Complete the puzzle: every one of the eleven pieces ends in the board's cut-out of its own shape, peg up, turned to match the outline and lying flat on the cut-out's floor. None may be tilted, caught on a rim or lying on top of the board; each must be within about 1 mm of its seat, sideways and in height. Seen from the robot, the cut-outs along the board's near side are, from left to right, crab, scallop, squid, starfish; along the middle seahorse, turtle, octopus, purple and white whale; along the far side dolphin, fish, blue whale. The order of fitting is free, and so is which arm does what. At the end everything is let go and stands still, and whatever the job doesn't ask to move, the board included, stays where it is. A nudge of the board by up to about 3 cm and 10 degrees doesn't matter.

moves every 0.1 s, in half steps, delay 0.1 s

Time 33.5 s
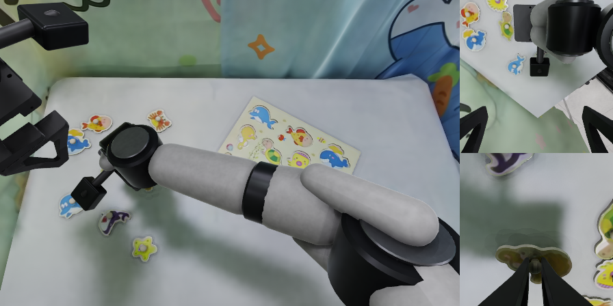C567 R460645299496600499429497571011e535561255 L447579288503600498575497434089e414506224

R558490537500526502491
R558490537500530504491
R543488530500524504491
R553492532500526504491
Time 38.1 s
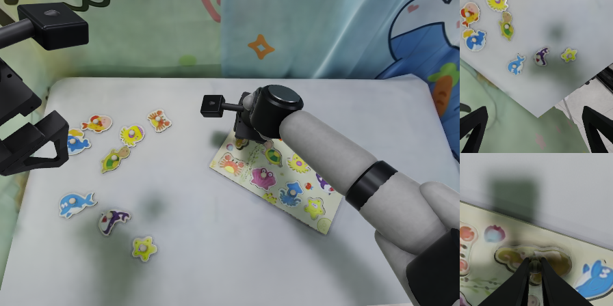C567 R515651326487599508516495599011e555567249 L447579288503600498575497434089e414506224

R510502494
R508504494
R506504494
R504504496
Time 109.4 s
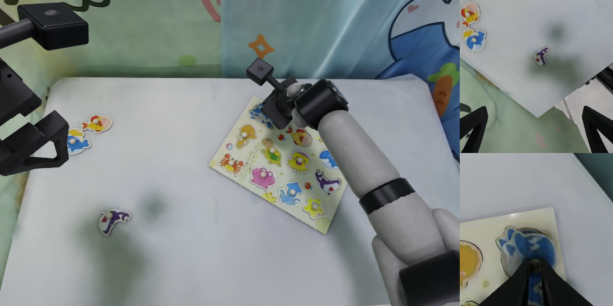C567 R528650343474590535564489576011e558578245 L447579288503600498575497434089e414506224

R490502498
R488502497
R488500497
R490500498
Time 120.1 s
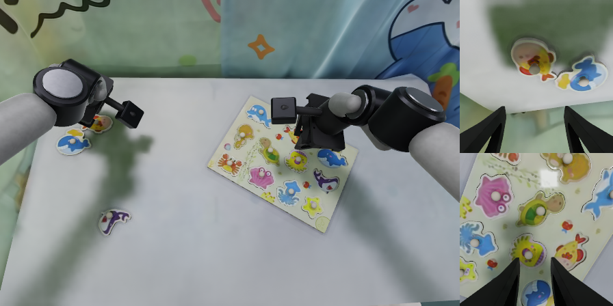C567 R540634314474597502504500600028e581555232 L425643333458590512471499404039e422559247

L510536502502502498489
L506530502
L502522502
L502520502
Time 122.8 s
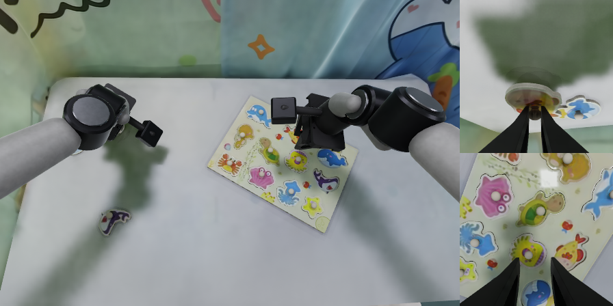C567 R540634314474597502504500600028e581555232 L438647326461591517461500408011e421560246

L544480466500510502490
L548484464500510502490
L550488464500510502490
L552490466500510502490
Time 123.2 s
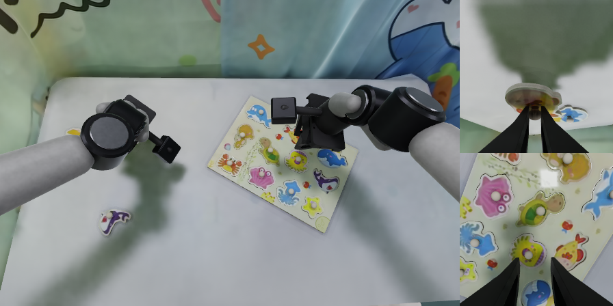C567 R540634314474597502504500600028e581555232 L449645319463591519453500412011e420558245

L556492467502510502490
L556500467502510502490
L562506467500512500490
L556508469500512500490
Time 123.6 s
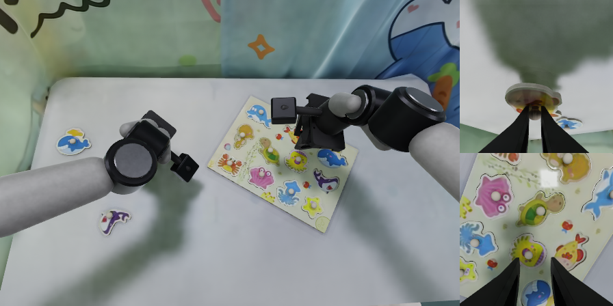C567 R540634314474597502504500600028e581555232 L461646312464591523446500416011e421559245

L535504480500508502490
L525508483500506502490
L521512487
L521518485500504502490
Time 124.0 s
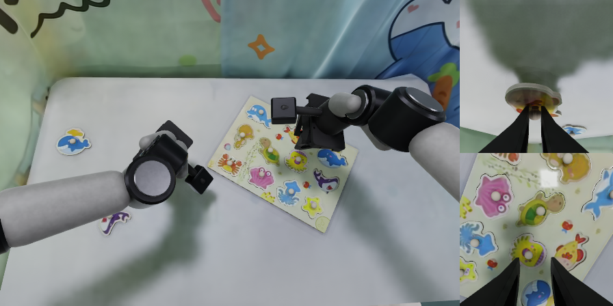C567 R540634314474597502504500600028e581555232 L466648309465590525443500418011e423560246

L519514487500506502490
L506506494
L500506500
L500510500500502502490
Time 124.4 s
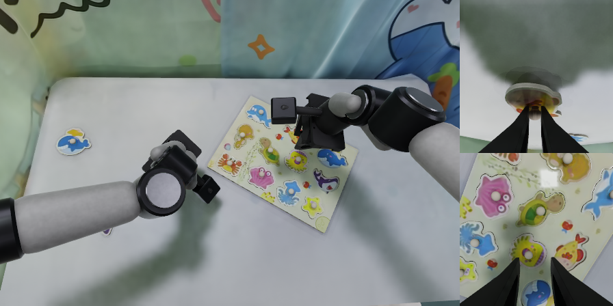C567 R540634314474597502504500600028e581555232 L469650307466590525440500420011e425562246

L502514498
L500514498500504500490
L502510500
L498508500
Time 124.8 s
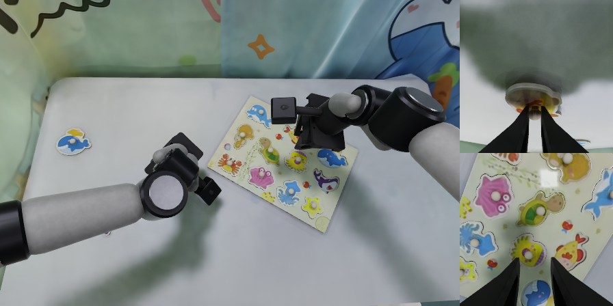C567 R540634314474597502504500600028e581555232 L470653306467591526439500421011e425563246

L496506502
hold
hold
hold
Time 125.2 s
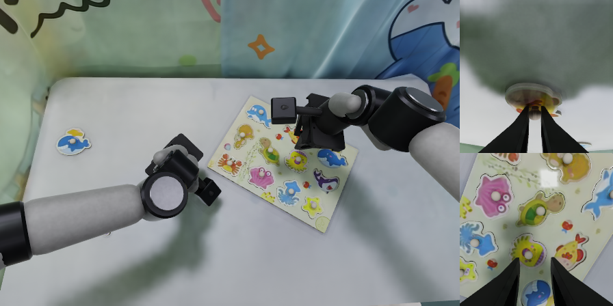C567 R540634314474597502504500600028e581555232 L470653307466590526439500421011e425564246

hold
L498500500500500502514
L498500500500500502511
L498500500500500502509
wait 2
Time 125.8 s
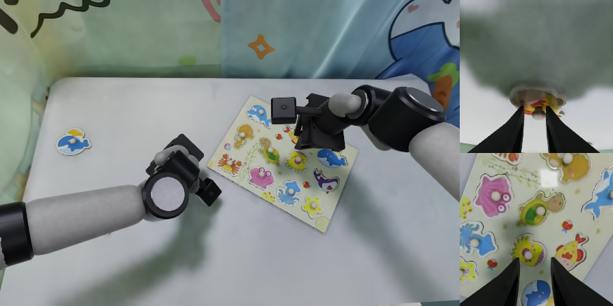C567 R540634314474597502504500600028e581555232 L470653307466590526439500421020e425564246

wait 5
L486480501500492500508
L476460505500484498508
L455458510500474498505
L439458523502468498500
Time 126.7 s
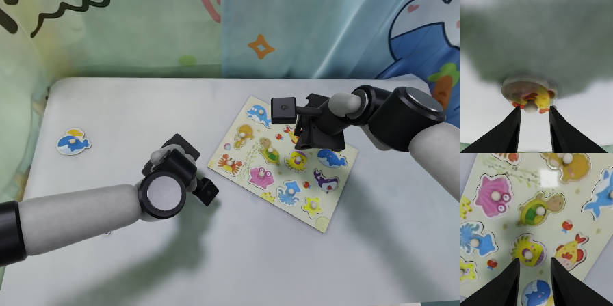C567 R540634314474597502504500600028e581555232 L466650306463590522446498416027e424562245

L449472518502476498500
L447482514502478500500
L441486513500474498500
L441486517500474498500
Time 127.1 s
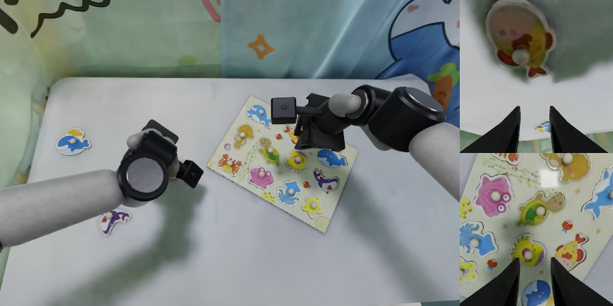C567 R540634314474597502504500600028e581555232 L456646309460590516460499408027e421559245

L429492519500472500500
L427496515500472500500
L439494515502474498500e492488500
L435498513500474500500e496490500
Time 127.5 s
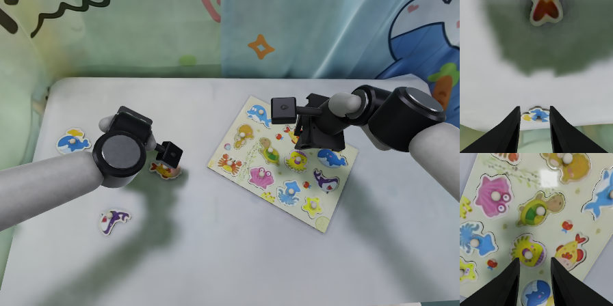C567 R540634314474597502504500600028e581555232 L443645312458590508478499403027e419558244

L433496519502474500500
L443494519502476500500
L443498517502474498500
L443504515500474498500
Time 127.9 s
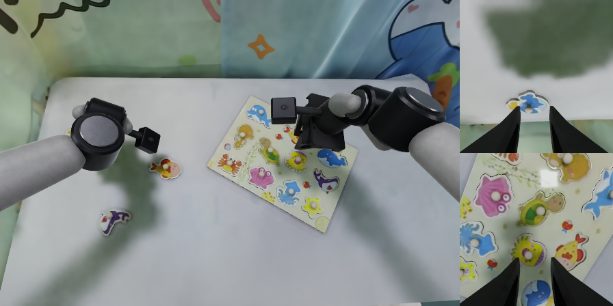C567 R540634314474597502504500600028e581555232 L428644316455589501496500400027e418558244

L453504512500476498500
L468510506500482498500
L484510507500486496500
L484508509500486496500
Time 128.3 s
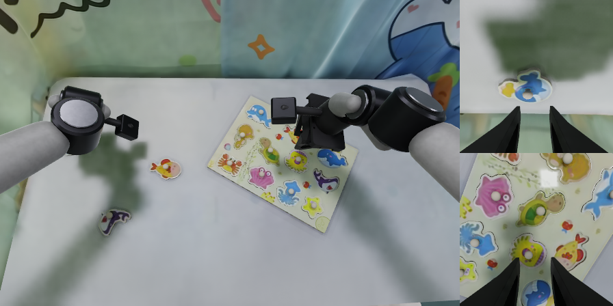C567 R540634314474597502504500600028e581555232 L421645318455589496507499400027e419559245

L484504509502488498500
L490504508502492498500e514496507
L498508506500492498500e518498509
L496506506502490498500
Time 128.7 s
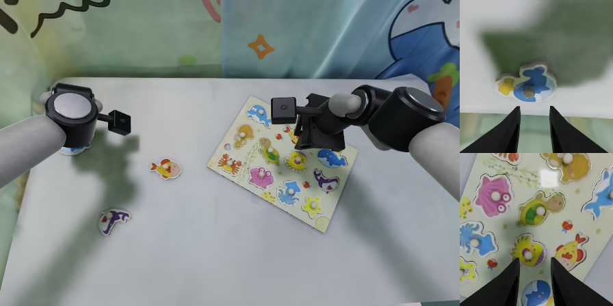C567 R540634314474597502504500600028e581555232 L416648317456589491516498401027e421560246

L500504510502492498500
L498506510502490498500
L498506506502492500500
L504506502
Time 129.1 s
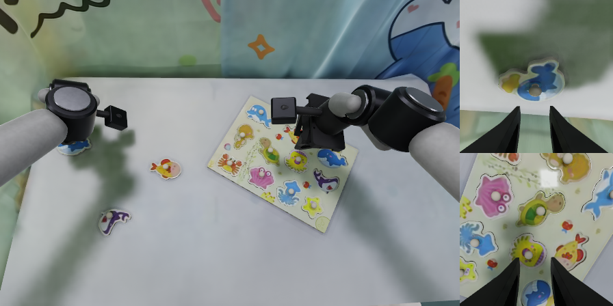C567 R540634314474597502504500600028e581555232 L415648319456589490522499402027e424561247

L508502504
L506498506
L504498504
L504498504
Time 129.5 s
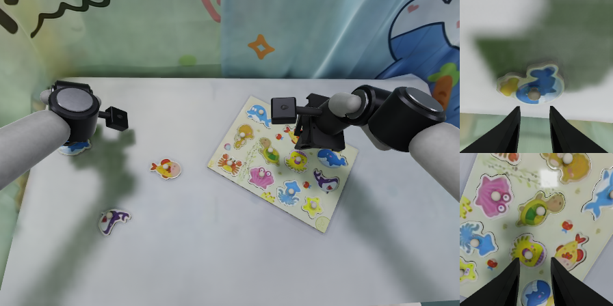C567 R540634314474597502504500600028e581555232 L415649319456589490522499402027e424562247

L504498504
hold
hold
hold
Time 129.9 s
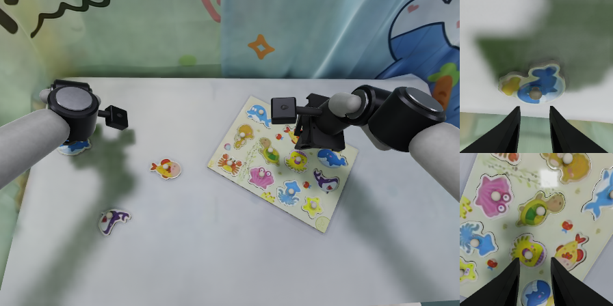C567 R540634314474597502504500600028e581555232 L415648319457590490522500403027e425562247

L502508500
L502514500
L502514500
L498514500
L498514502
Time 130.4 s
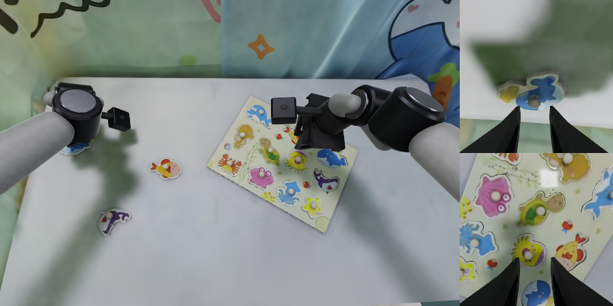C567 R540634314474597502504500600028e581555232 L416651319457590490523500403027e426563248

L500512502
L502512500
L500510502
L498508502
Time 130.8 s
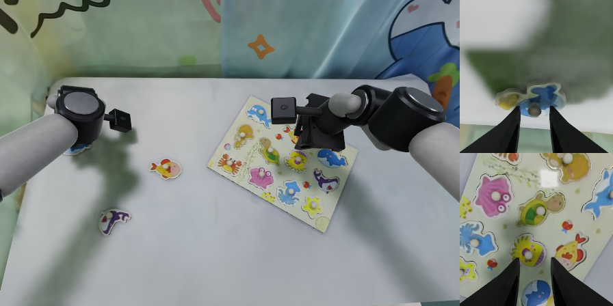C567 R540634314474597502504500600028e581555232 L416652319457590490523500403027e427564248

L498506500
hold
hold
hold
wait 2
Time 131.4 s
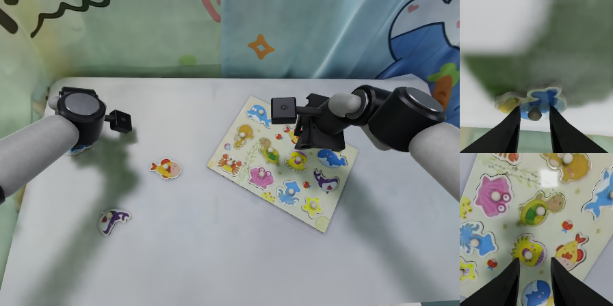C567 R540634314474597502504500600028e581555232 L416653319457590490523500403027e427565248

hold
L500500500500502498473
L500500500500502498473
L498500500500500500486
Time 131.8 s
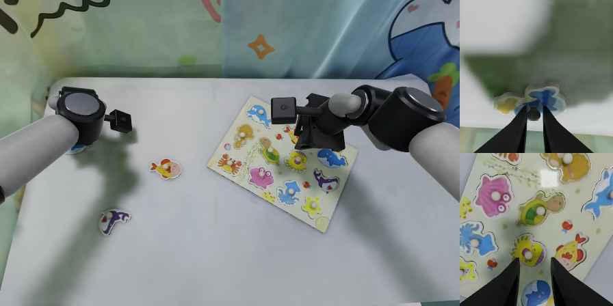C567 R540634314474597502504500600028e581555232 L416653320457590491522500402011e427565248

L498502498500500500490
L500500498500500500490
L500500498500500500490
L506480496
L512458495500502500490
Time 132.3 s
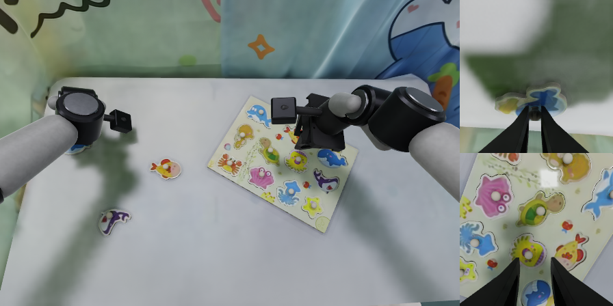C567 R540634314474597502504500600028e581555232 L417653318458590490521499402011e425563247

L537448486500512502490
L557438489502520502490
L571458485500522500490
L567478485500518500490
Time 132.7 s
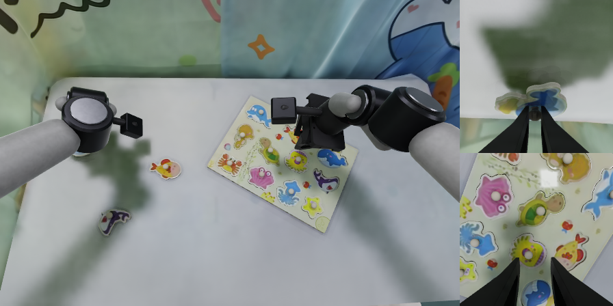C567 R540634314474597502504500600028e581555232 L430644315457590496507500400011e422559246

L553490484502514502490
L555502483500516502490
L557508487500516500490e518494507
L555510491502514500490
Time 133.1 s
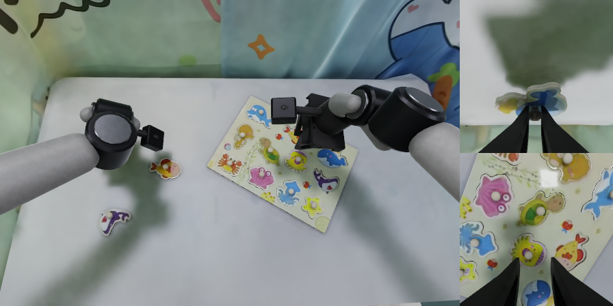C567 R540634314474597502504500600028e581555232 L437646311456590499499498400011e422558246

L540502498504510500490
L526506501504510500490
L518512501502508502490
L520516499500508502490
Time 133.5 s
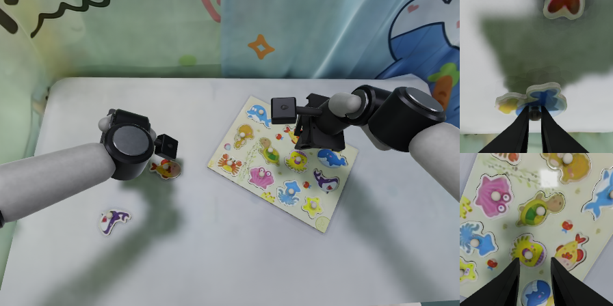C567 R540634314474597502504500600028e581555232 L444648311456590503493500400011e425559247

L522516497500508502490
L510510498
L504510502
L504510506502504500490
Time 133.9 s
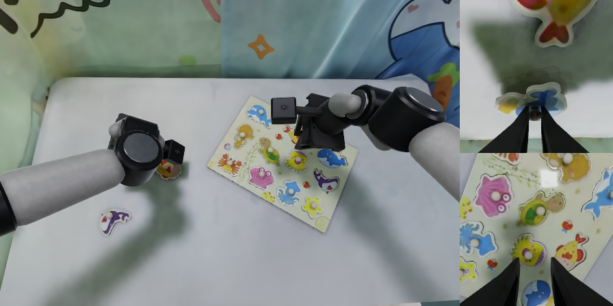C567 R540634314474597502504500600028e581555232 L445650310456590504491499400011e426560247

L506514502
L506514502502504500490
L502508504
L504504506
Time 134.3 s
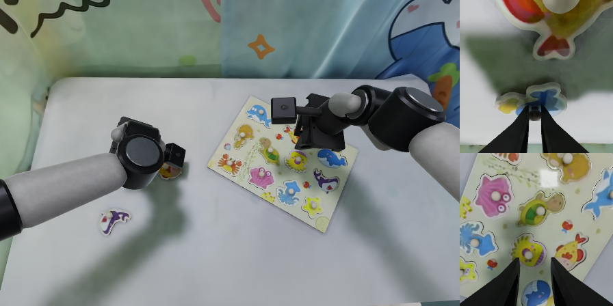C567 R540634314474597502504500600028e581555232 L446653310457590505489500401011e426561247

L504500506
L504500506
L504498504
L504498504
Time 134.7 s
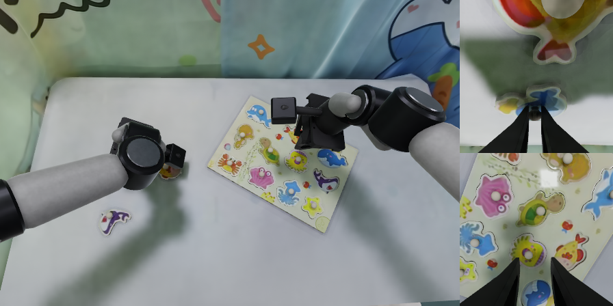C567 R540634314474597502504500600028e581555232 L446653310456590505489500401011e427562247

L504498504
L504498504
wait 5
L500500502500500500514
L500500502500500500511
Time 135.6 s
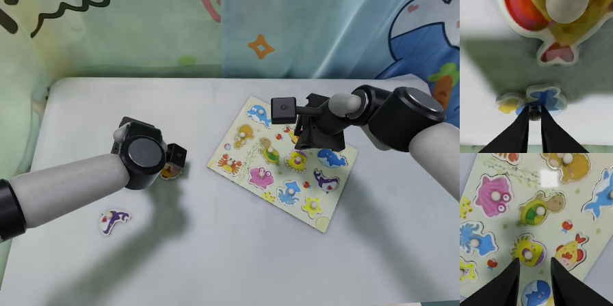C567 R540634314474597501504500600028e581555232 L446653311456590505488500401012e427562247

L500500500500500500509
hold
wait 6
L498474498500500500507
L498450496498500500507
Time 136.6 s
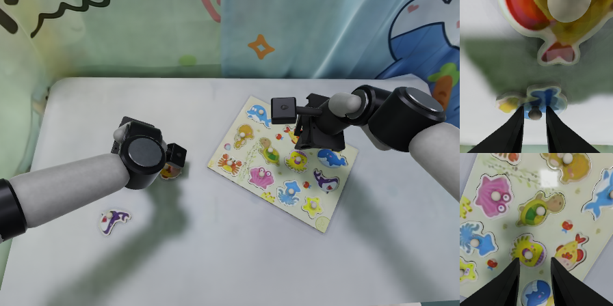C567 R540634314474597501504500600028e581555232 L447653310457590506487500401023e426560247

L496428498498498500505
L486418501
L486450497
L488484495
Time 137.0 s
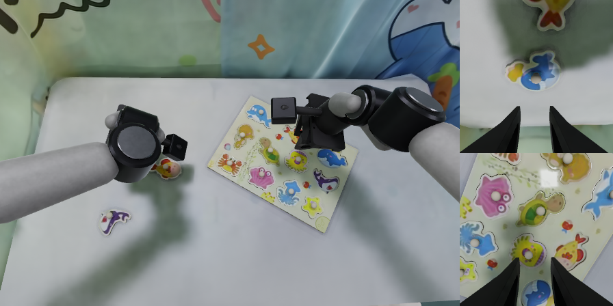C567 R540634314474597501504500600028e581555232 L448639312457590507487501401027e424554247

L492502494
L492506490
L492504490
L492504492
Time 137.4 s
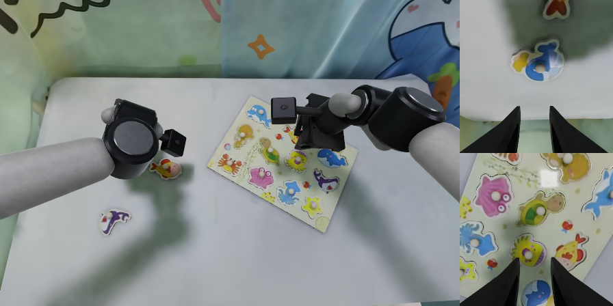C567 R540634314474597501504500600028e581555232 L447639311457590506487501401027e423552247

L494502494
L498502496
hold
hold
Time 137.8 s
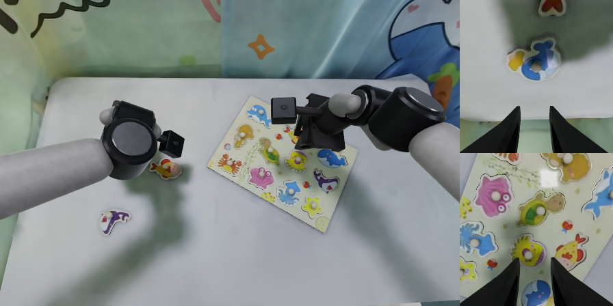C567 R540634314474597501504500600028e581555232 L446639311457590505488500401027e423552247

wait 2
L502500498500502500500e498496500
L504500490502504498500e496488498
L509498482502508494500e492474496
L511494474504508492500e488462493
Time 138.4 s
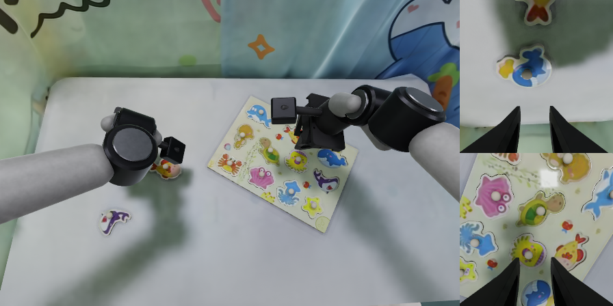C567 R540634314474597501504500600028e581555232 L448642305460591504485498401027e422549246

L507486470506508490500e486452489
L502490454504506490500e485446487
L491492442502502492500e485444483
L481490437502500494500e485444481
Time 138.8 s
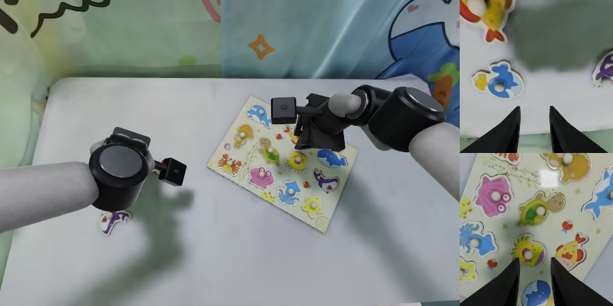C567 R540634314474597501504500600028e581555232 L449642295466594505483499402027e420542244

L477488435502498496500e485446479
L473486437502494498500e487450479
L473486445502494498500e491458480
L478488459502494498500e493466484
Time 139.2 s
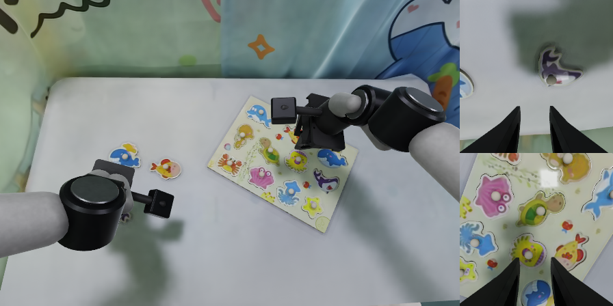C567 R540634314474597501504500600028e581555232 L443641278468595502487498401027e417533240

L485488479e496478490
L496492500e500490496
L500494508
L500496508
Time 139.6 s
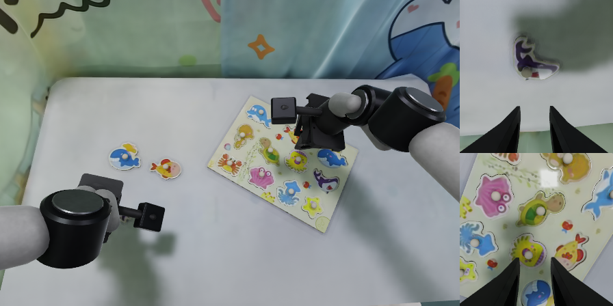C567 R540634314474597501504500600028e581555232 L442640276468595502488498401027e416530238

L500496508
L500496508
L500496508
L500498506
L500498504
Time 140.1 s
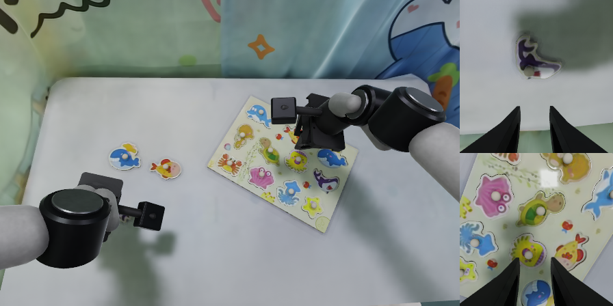C567 R540634314474597501504500600028e581555232 L442640276468595503488499401027e416530238

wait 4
L504512504
L506522510502500502500
L505530512
L512538505
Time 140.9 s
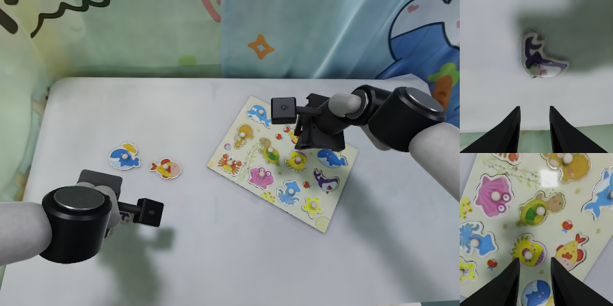C567 R540634314474597501504500600028e581555232 L442642278467594504488500401027e417532239

L510536504
L508532504
L510524502
L508518504
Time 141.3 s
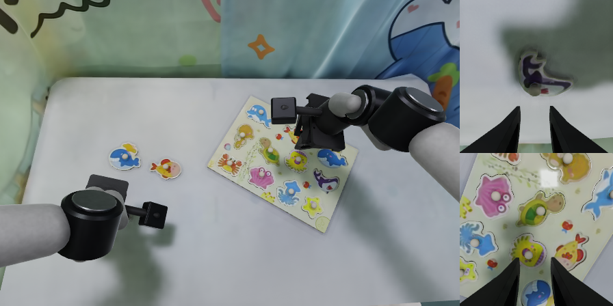C567 R540634314474597501504500600028e581555232 L442648278467594503488499401027e418537241

L508516506
L508516506
L510512504
L510510504
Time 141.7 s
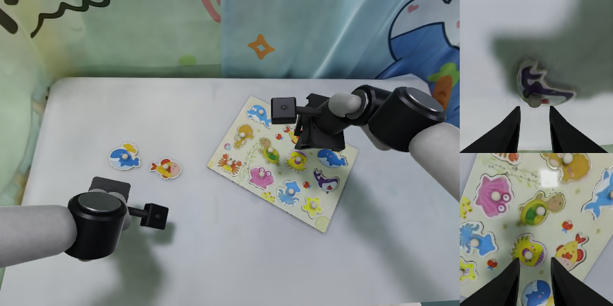C567 R540634314474597501504500600028e581555232 L442651278467594503488499401027e419539242

L510512506
L508510504
L510508504
L508504506
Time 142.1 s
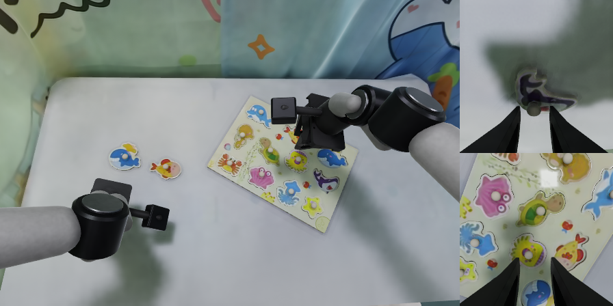C567 R540634314474597501504500600028e581555232 L442653278467594503488499401027e419541242

L508502506
L510500506
L510500506
L510500504
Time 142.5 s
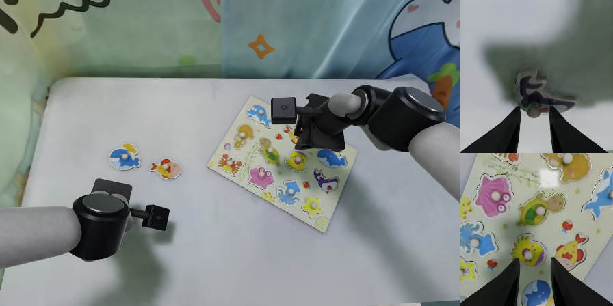C567 R540634314474597501504500600028e581555232 L442653278467594504488500401027e419541242

L506500502
hold
hold
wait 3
L500500500500500500473
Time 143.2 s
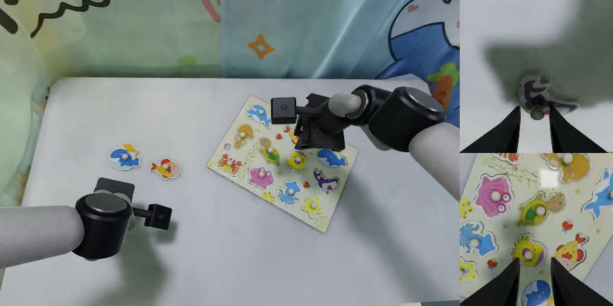C567 R540634314474597501504500600028e581555232 L443653278467594504487500401021e419541243

L500500500500500500473
L500500500500500500486
L500500500500500500490
L500500500500500500490
